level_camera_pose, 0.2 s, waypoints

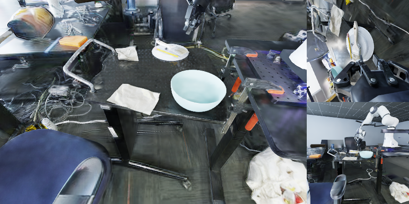R 173 277 809, -46 76 -46, 55 66 52, 38. Camera 360, 0 70 71, 100 0 0
R543569452454576454555566552038

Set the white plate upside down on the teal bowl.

R544575455439556444541583538038
